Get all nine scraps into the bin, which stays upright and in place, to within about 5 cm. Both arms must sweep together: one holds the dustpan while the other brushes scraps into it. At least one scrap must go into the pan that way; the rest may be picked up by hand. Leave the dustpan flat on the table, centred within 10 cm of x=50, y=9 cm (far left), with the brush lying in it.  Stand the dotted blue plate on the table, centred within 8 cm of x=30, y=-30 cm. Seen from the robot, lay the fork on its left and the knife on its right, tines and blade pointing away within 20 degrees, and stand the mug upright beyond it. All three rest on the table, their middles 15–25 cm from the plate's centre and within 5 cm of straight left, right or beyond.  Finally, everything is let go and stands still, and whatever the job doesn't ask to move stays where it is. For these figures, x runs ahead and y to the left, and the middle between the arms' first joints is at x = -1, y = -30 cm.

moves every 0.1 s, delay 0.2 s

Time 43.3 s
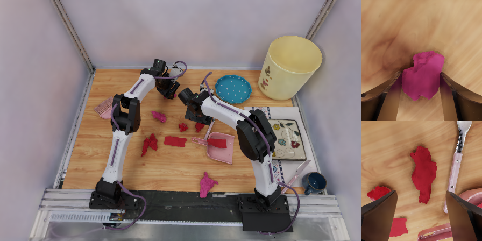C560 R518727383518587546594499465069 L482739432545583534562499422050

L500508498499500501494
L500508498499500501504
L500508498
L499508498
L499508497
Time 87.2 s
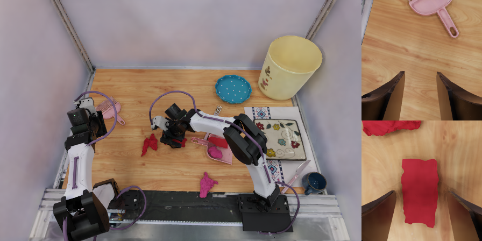C560 R485739362451587507514500599071 L406707364483566573597500523043

R504510497500501499491
R504510497499501499491
R504510497499501499491
R504509497499501499491
R505509497499501498491
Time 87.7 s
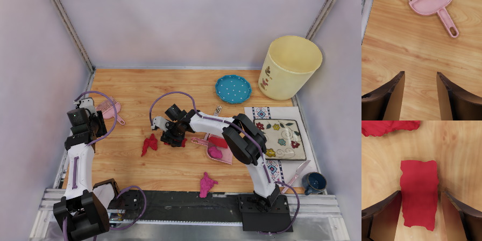C560 R485740362451587507514500599056 L406707364483566573597500523043

R505508496499501498491
R506509496499501497491
R507509496499501497491
R507509496499501497495
R507509496499501496495
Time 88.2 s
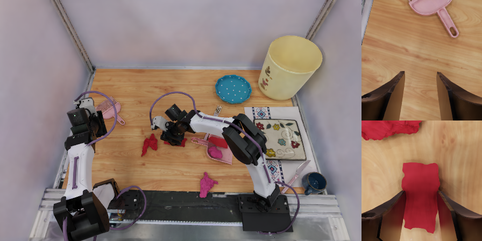C560 R484740362449586508515500599044 L406707364483566573597500523043

R507509496499501496495
R507509496499501496506
R507509496499501496500
R507509496499501496500
R507508496498500497500
R507509496498500497500
R507508496498500496500
R507509496499501496500
R507509496499501496500
R507509496499501496500
R507508496499500496500
R507508496498500497500
R507508495498500497500
R508490495499501496500
R509472495499501496500
R519450500500505497500
R527428506501509499500
R542413523507518504500
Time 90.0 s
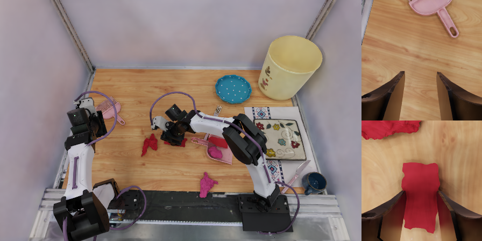C560 R485740361451587507515501599044 L406707364483566573597500523043

R552406539512526509500
R566412550514532510500
R575426549512535508500
R575438545510535506500
R573442543509535506500
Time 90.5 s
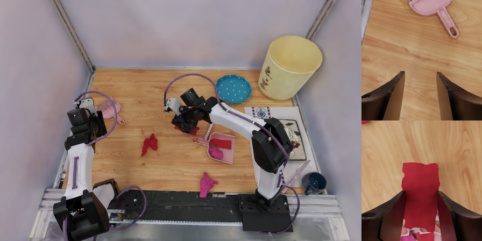C560 R501714370449582526537494593044 L406707364483566573597500523043

R574440542510535507500
R575436542511535508500
R574430543513535508500
R572424545515535509500
R571419545516535509500
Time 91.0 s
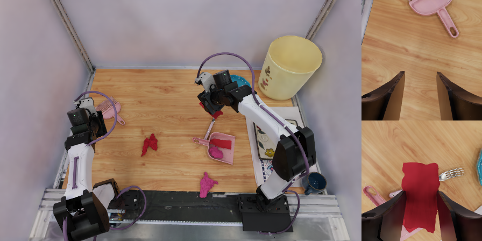C560 R526699385459577550570491571044 L406707364483566573597500523043

R573419544516536509500
R575420542515536509500
R576424542514536508500
R577436542512535508500
R579446541510535507500
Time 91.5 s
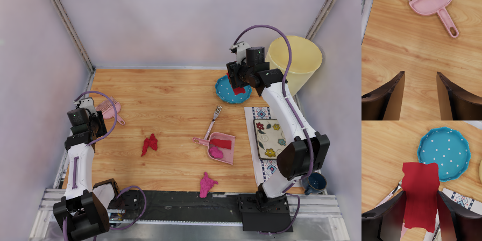C560 R552676402479563574593491535044 L406707364483566573597500523043

R584460539509532506500
R588466538509530505500
R591482536509525503500
R592492535508520502500
R585501532508515500500
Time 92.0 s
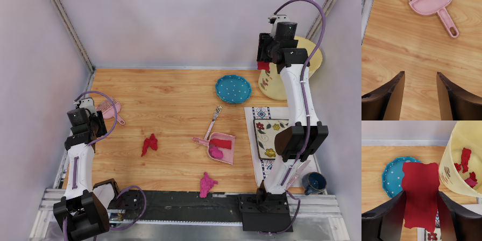C560 R581659420506552585600497495044 L406707364483566573597500523043

R578498534510512499500
R565492531512508498500
R555484529513505498500
R544478524513503497500
R537475520512503497500
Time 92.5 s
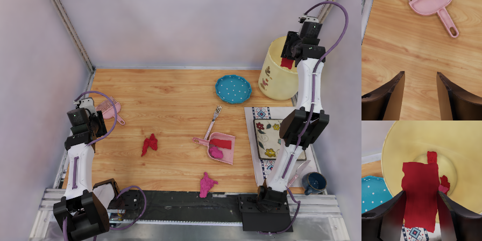C560 R616669433525553581596499471044 L406707364483566573597500523043

R524475512510502497500
R513475506509500497500
R507477500506500497500
R505476499506499497500
R506476499506500497500
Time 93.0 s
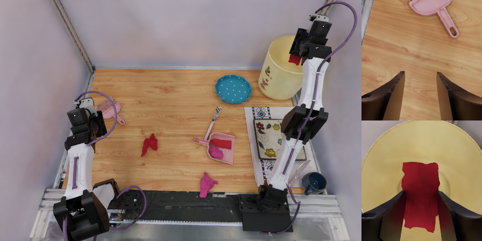C560 R626670439528548583595501468044 L406707364483566573597500523043

R506475499506500497500
R506477499506500497500
R505481499505500497500
R503491499503500498500
R501493499
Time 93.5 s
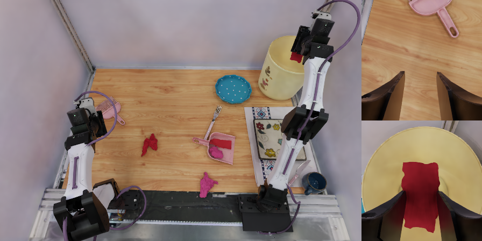C560 R627666439528545585595501468044 L406707364483566573597500523043

R499494499
R498494498
R498494497
R498494497
R499495498
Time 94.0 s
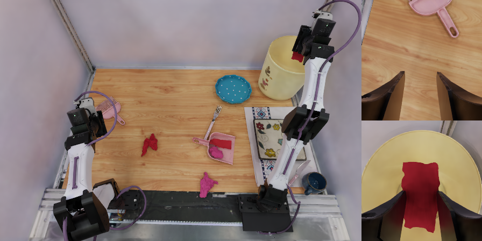C560 R628665439528543586595500469044 L406707364483566573597500523043

R499497500
hold
R500503501
R500503501
R500503501
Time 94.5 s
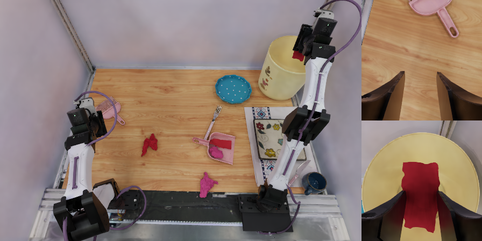C560 R628663438529542586595500469044 L406707364483566573597500523043

R500503501
R500503501
R500503501
R500503501
R500503501
R500502501499500501530
R500501501499500501530
R491502491497500501524
R482510481494499502500
R465518461488498503500
R451503446490497503500
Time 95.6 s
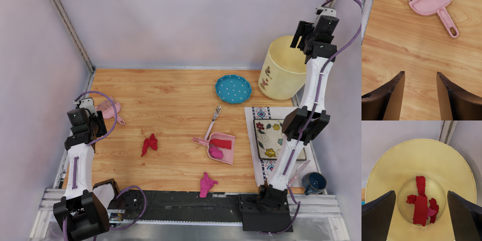C560 R628662438529541586595500469073 L406707364483566573597500523043

R437488435493493501500
R431487428494490501500
R435504425492485501500
R440524426489481500500
R442543429487473500500
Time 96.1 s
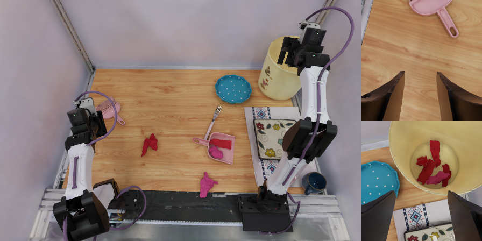C560 R608665416519554582597500478073 L406707364483566573597500523043

R441552431486467499500
R439554431487460498500
R438551431489456498500
R436550428490452497505
R435551425489450496505
